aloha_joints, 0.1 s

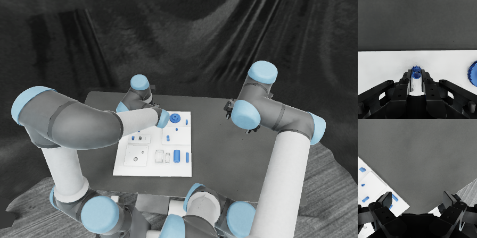R joints -204 -117 116 -90 -89 17, 332 -250 311, 1 1 -100, -66 -75 -1, 85. L joints -205 -70 118 -144 -88 -25, 547 156 54, 12 -2 -99, 2 -100 2, 14. Camera -114 -31 1032, 54 2 -84, 4 -100 0
[-3.572, -1.230, 2.053, -2.514, -1.539, -0.445, 0.17, -3.566, -2.037, 2.028, -1.567, -1.560, 0.300, 1.00]

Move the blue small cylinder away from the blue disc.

[-3.555, -1.191, 1.941, -2.324, -1.574, -0.430, 0.00, -3.566, -2.037, 2.028, -1.567, -1.560, 0.300, 1.00]
